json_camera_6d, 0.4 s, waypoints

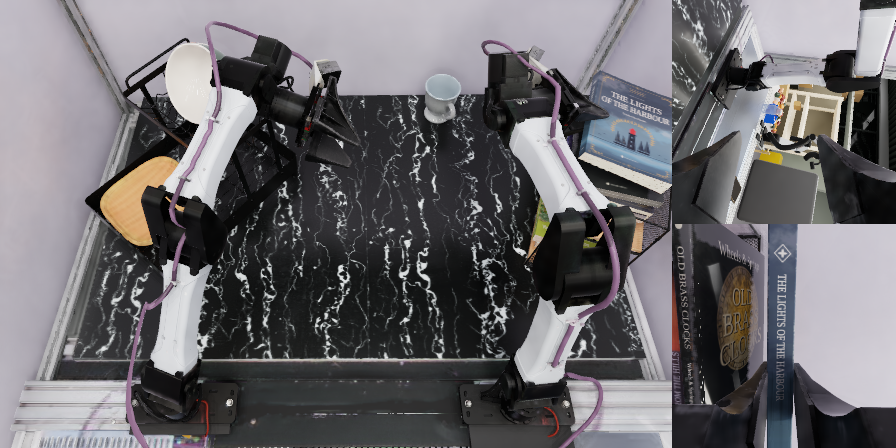R 450 -188 862, 94 -19 29, 18 -46 -87, 18. L 21 -127 833, 94 32 8, 22 -41 -89, 62. Camera 975, -1 -50 -86
{"right": {"position": [0.450, -0.188, 0.862], "rotation": [-0.298, -0.866, 0.402, 0.177, -0.463, -0.868], "gripper": 0.018}, "left": {"position": [0.021, -0.127, 0.833], "rotation": [0.251, -0.855, 0.454, 0.216, -0.408, -0.887], "gripper": 0.062}}

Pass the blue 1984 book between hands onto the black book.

{"right": {"position": [0.458, -0.184, 0.863], "rotation": [-0.335, -0.878, 0.341, 0.200, -0.420, -0.885], "gripper": 0.000}, "left": {"position": [0.021, -0.127, 0.833], "rotation": [0.252, -0.856, 0.452, 0.213, -0.407, -0.888], "gripper": 0.062}}
